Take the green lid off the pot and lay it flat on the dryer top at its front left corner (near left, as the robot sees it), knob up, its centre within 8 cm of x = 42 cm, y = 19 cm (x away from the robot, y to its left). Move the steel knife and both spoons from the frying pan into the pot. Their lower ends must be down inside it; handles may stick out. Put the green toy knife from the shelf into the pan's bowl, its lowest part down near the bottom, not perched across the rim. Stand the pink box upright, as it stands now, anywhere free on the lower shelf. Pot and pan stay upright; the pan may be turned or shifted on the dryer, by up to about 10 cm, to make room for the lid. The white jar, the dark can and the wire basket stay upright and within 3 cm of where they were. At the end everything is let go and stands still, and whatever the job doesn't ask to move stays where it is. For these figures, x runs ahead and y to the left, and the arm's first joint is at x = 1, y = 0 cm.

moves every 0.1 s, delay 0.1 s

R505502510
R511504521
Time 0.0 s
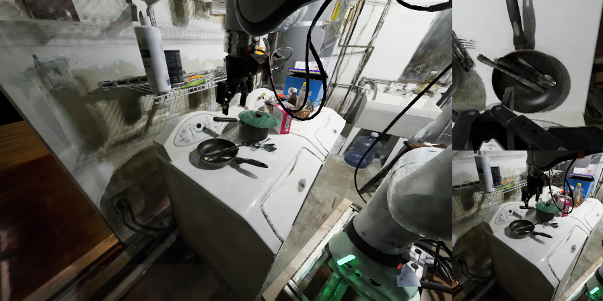C535 R509546381498599511434507425088e609474305

R521508542498500500500
R528511560
R533513574498499500500
R534514580498499499500
R533513582498498499500
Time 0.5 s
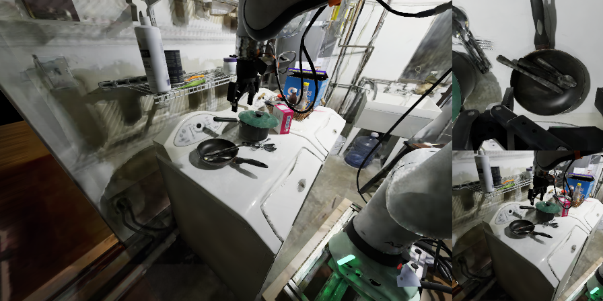C535 R520550399498600508433505426088e607474310

R532513582498498499500
R531512583498498499500
R531512583498498499500
R530512584498498499500
R530512584497498499500
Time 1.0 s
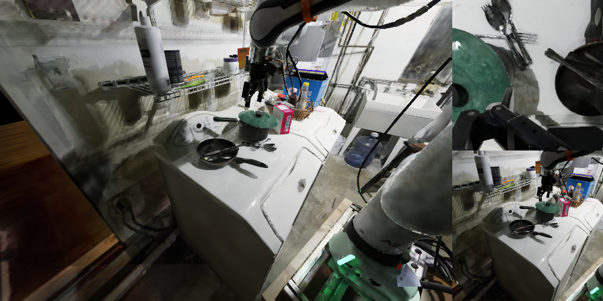C535 R533555424499600505433503426088e602476322

R529512584497498499500
R529512584496498500500
R528511578495498500500
R527510574495498500500
R520506559495498500500
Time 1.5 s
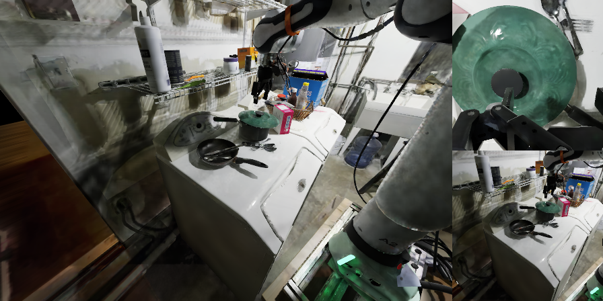C535 R547561453500600503433503426088e595481340

R513503546496498500500
R504500529497499500500
R499497516
R497495508
R498494503
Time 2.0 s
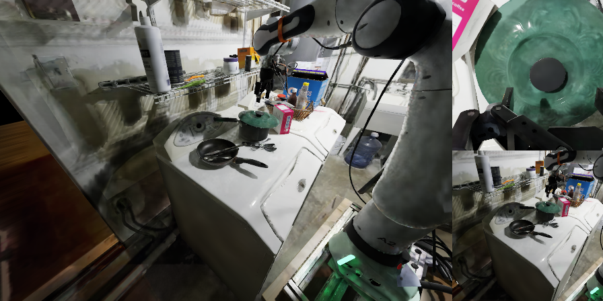C535 R552564466501600501433502426088e592488352

R498494502
R499495501
R499497502
R500499502
R501500502
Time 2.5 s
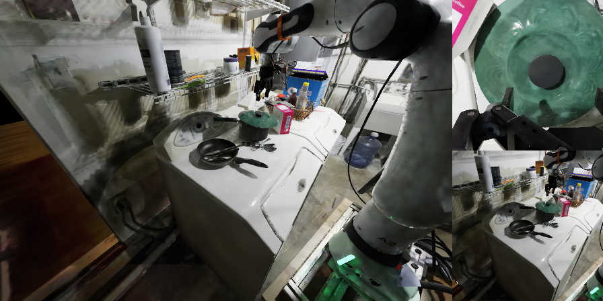C535 R551562466501600500434501425088e591489353

R501501501
hold
hold
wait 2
R500513499500500502494
R499526499501500504494
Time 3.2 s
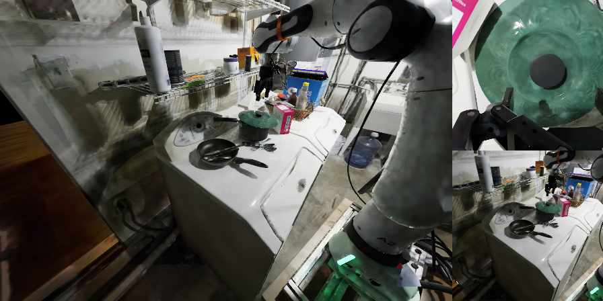C535 R551563467500600499434500425087e591489354

R498542499501500505489
R498553500502500506493
R498549500502500505495
R498540499503500504500
R497529499503500503500
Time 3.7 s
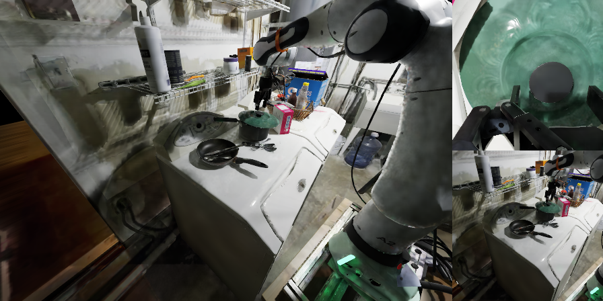C535 R551577467495600498434495425075e591490356

R496523499503500502500
R496515498503500501500
R497509499503500501500
R497505499503500501460
R498503500503500501460
